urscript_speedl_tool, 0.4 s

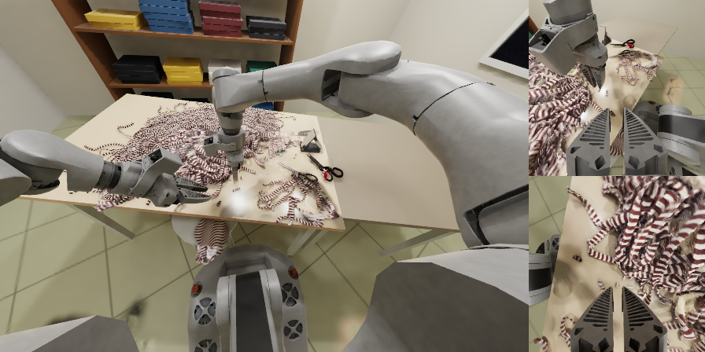R -78 552 434, 0 100 0, -19 0 98, 20. L -157 467 291, 54 77 35, 54 0 -84, 29. Base. Head -10 51. Camera 592, 7 77 63, 100 -9 0

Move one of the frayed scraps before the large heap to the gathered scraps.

speedl(in_tool([0.001, -0.014, 0.028, 0.03, 0.00, 0.02]), a=5) # right
rq_move(210) # right
speedl(in_tool([0.000, 0.000, 0.000, 0.00, 0.00, 0.00]), a=5) # left
rq_move(191) # left
set_base([0.000, 0.000, 0.000])
set_head([0.00, 0.00])
